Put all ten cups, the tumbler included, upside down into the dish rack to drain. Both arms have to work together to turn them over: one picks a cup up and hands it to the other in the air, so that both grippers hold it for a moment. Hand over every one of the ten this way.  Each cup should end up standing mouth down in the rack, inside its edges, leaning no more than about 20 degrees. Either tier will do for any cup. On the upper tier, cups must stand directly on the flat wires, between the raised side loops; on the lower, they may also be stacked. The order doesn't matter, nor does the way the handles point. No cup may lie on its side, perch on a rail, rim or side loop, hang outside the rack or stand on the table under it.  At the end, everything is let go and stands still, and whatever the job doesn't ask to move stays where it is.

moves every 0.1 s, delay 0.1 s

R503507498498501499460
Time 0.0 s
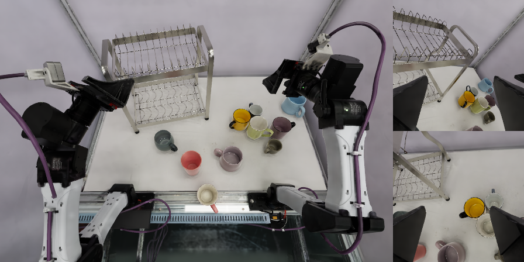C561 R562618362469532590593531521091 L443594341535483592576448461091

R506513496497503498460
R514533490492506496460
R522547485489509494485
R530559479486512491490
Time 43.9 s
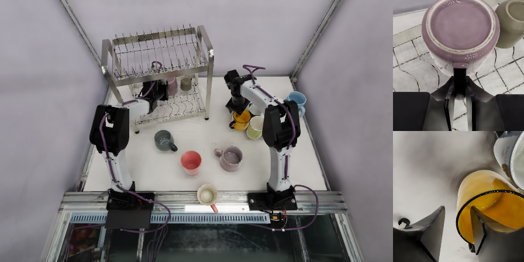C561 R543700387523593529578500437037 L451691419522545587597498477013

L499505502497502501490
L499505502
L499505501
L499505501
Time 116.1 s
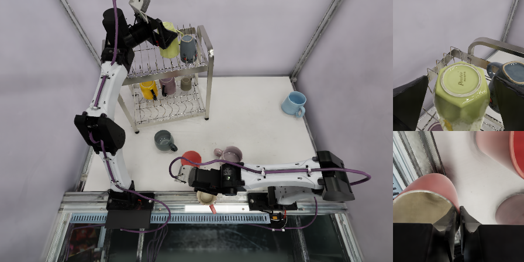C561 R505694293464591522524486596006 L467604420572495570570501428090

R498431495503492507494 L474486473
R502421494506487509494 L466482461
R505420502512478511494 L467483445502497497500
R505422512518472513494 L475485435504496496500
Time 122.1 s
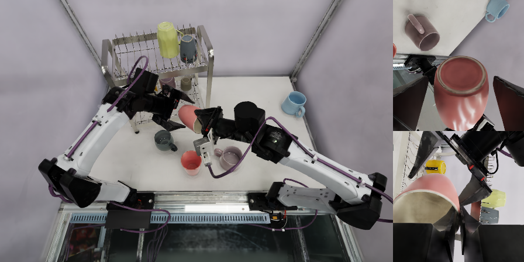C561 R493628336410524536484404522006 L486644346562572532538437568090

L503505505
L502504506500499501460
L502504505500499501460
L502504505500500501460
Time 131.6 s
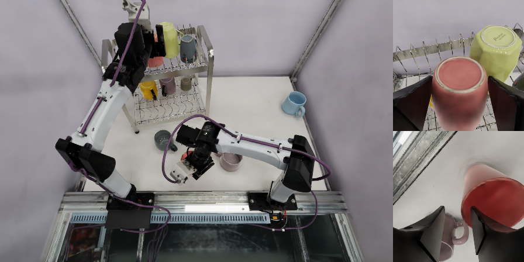C561 R496684307474593475428499569037 L451606405500508600600504499075

R491512501 L496490493509500496490
R494512500 L497488493508500496490
R495510499 L497492494506500497490
R496507499 L498495494505500497490
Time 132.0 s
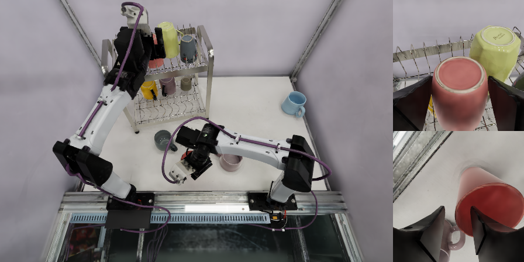C561 R494686308471593476428496570037 L451607404501502600600502499075

R497507499 L498497494504500497490
R498507499 L499500495503500498490
R499507498 L498503496
R499507499 L498503496
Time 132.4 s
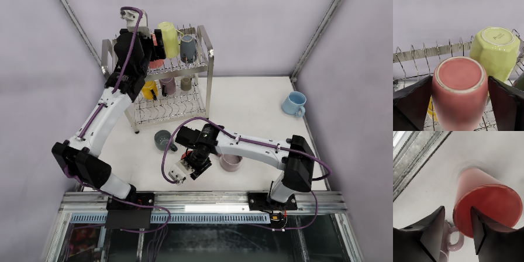C561 R494686308471593477429495570037 L451607404501499600600501499075

R499507499 L498505496
R500506500 L499507496
R500503500 L499507496
L498506497
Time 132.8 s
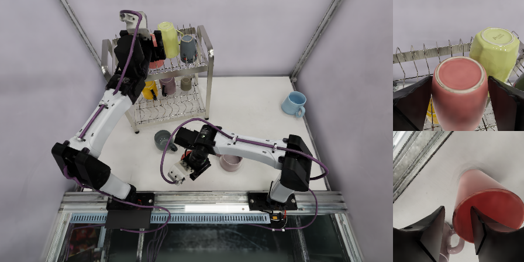C561 R494688308472593476429497570037 L451607403501496600600500499075

L498506497
L498506497
L499506497
L498506497
L498506497
L498506497
L499506498
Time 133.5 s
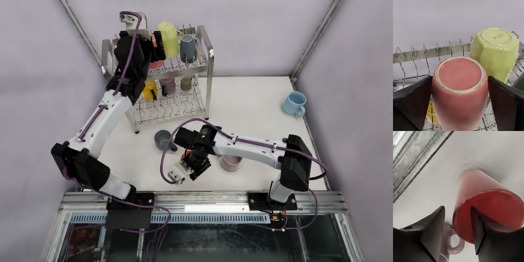C561 R494688308472593476429497570037 L451607403501496600600500499075

L500506499
L500505499
L500505500
L500505500
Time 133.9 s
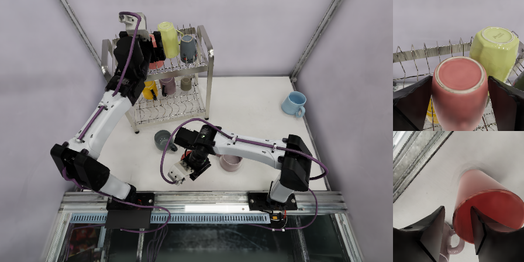C561 R494688308472593476429497570037 L451607403501496600600499499075

L499505500
L500505501
L500505501
L500505501
L500505501
L500504501
L500504501
L500504501
L500504501
L500504501
L500504501
L500504501
R500499500500500500462 L500504501498499501516
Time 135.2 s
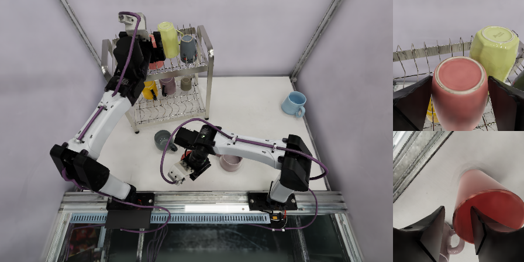C561 R494688308472593476429497570037 L451607402501497600600499499075

R500499500500500500462 L500504501498499501516
R500499500500500500476 L499504501499499501516
R499499500500500500494 L499493502503499499500
R499499500500500500494 L500485502506500498500
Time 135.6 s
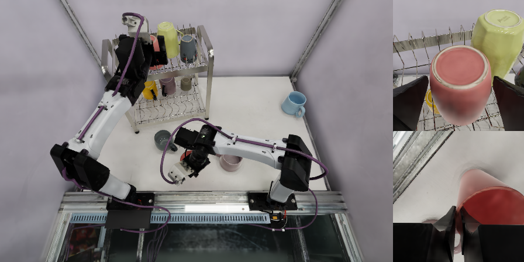C561 R494688308473593476429497570006 L450612402501504600600502499090

R499499500500500500494 L501485502507500498500
L501485502506500498500
R499494500 L501483500506500498500
R498489500 L500483499505500498500
R499475502502500503494 L500481489503501499500
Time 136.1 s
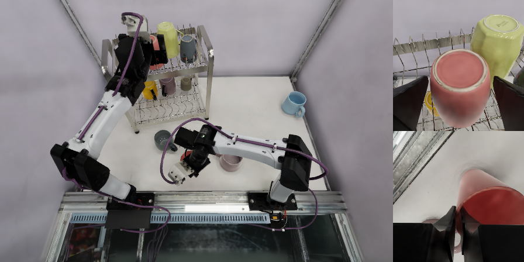C561 R494687307473593476429498570006 L450611402501502600600501499090

R500464503503499504494 L500477479503501499500
R503453509509499512494 L500475463503502499500
R506443515515498521494 L499474448502503499500
R510437522524497530494 L495477432502509499500
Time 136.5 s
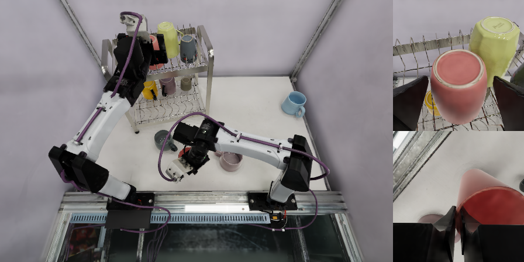C561 R493679308469592478429493570006 L451608399502500600600500498090

R510434529530497537494 L492486426501514500500
R507438536535498539494 L491499424498521500500
R501440540538499540494 L496506425497528501500
R495439543541501539494 L503515435490529495500
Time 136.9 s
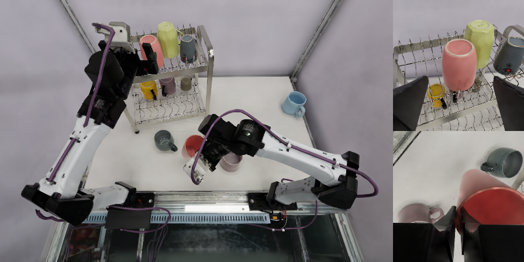C561 R499661313440580497436455562006 L448599376513494599599499487090

R493435544543502540494 L513522443483530489500
R493430544544504539494 L528532458472528478500
R494427543544506538494 L534539468463525470500
R494433536538506532494 L536537470458520464500
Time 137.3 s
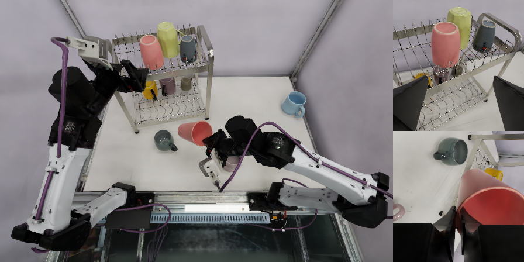C561 R501649321419555520457420543006 L447600360534500594593485466090

R495441529531505527494 L534533471455516462500
R496454521523504520494 L531530469453511461500
R498465516516504514494 L529526468452508461500
R499473511512503511494 L528522466452504462500
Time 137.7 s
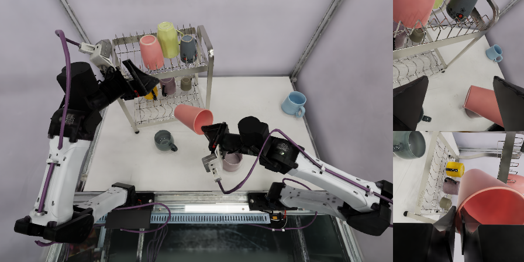C561 R499640327411533531474407525006 L456610355550522584576443470090

R500477509510503509494 L527520467451502463500
R501480508509503508494 L527520468450500464500
R502482508508503507494 L527519468449498465500
R502483507507503507494 L526518469450497467500
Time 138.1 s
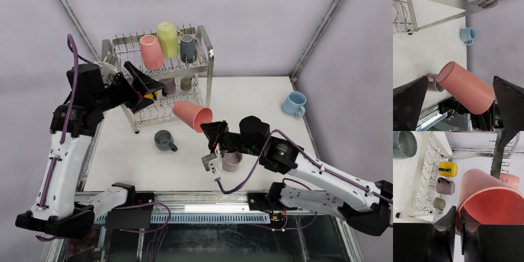C561 R498637328410529533477405521006 L462617349559538572552414502090

R501483506506502506494 L526519469450496469500
R500486503505501505494 L522519474458497476500
R499490502503500504494 L517518479465498482500
R499495501 L511512484476499488500
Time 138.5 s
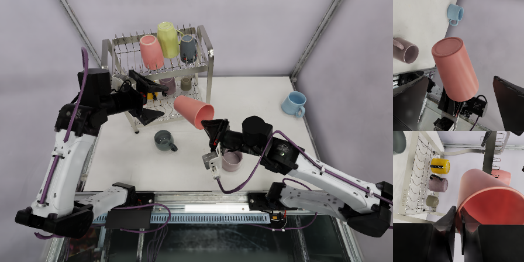C561 R499634330410523536482403517006 L468620343567546559526412539090

L507509488484500492500
L505508489489502495500
R499503499 L505508490492503497500
R499503499 L505507490493503498500
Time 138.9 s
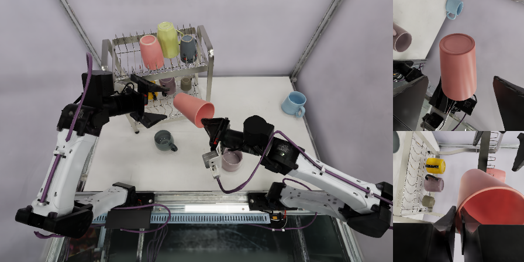C561 R499633330409521536484403515006 L470621342568547555519415550090

R499503499 L504507490494503499500
R500503499 L503507491495503499500
R500502499 L502505493497502499500
R500502499 L501502496
